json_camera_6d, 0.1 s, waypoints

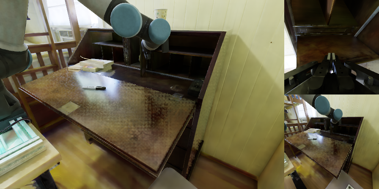R 16 -245 751, -16 -10 98, 7 99 11, 2. Camera 296, -1 -88 -47
{"arm": {"position": [0.016, -0.245, 0.751], "rotation": [0.985, -0.087, 0.149, 0.071, 0.991, 0.110], "gripper": 0.002}}

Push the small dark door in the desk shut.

{"arm": {"position": [-0.009, -0.251, 0.753], "rotation": [0.983, -0.096, 0.156, 0.080, 0.991, 0.106], "gripper": 0.001}}
